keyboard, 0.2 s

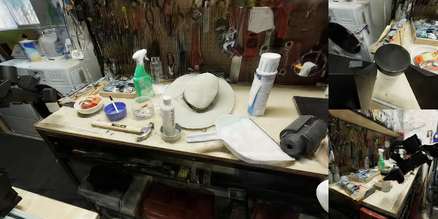R -578 331 656, 2 54 84, 100 0 -2, 42. Camera 452, -4 56 83, 100 8 0

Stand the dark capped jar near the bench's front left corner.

> a1 f12 x7
